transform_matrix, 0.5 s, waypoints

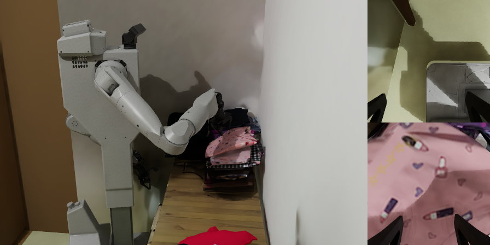R 580 -104 282, 31 12 -94, 78 53 33, 58. L 172 242 -209, 37 0 -93, 0 -100 0, 89. Base. Head -16 47. Camera 118 -1966 1026, 12 93 -34, 99 -13 0
right matrix: -0.535 0.785 0.313 0.580 0.842 0.527 0.119 -0.104 -0.071 0.327 -0.942 0.282; gripper: 0.058
left matrix: 0.928 0.000 0.372 0.172 0.000 -1.000 0.001 0.242 0.372 -0.001 -0.928 -0.209; gripper: 0.089
base: 0.000 0.000 0.000
head: -0.273 0.827

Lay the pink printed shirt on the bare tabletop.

right matrix: -0.532 0.783 0.321 0.585 0.843 0.525 0.116 -0.104 -0.078 0.333 -0.940 0.270
left matrix: 0.928 0.000 0.373 0.172 0.000 -1.000 0.001 0.242 0.373 -0.001 -0.928 -0.208
head: -0.273 0.829
